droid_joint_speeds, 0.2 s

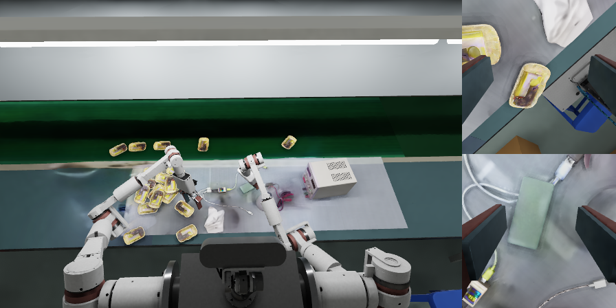R joints 135 -110 -104 -66 -22 104 65, 553 -107 97, 25 -21 -95, -74 -67 -5, 56. L joints -129 -74 146 -95 -64 103 -25, 424 171 134, -32 -21 -92, -56 -74 36, 72. Camera -82 35 1338, 54 -3 -84, -3 -100 2

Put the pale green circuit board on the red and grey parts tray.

[0.43, 0.02, 0.21, 0.88, 0.37, -0.10, 0.35, 0.27, 0.01, 0.36, 0.19, -0.38, 0.09, 0.29, 0.17, 0.07]
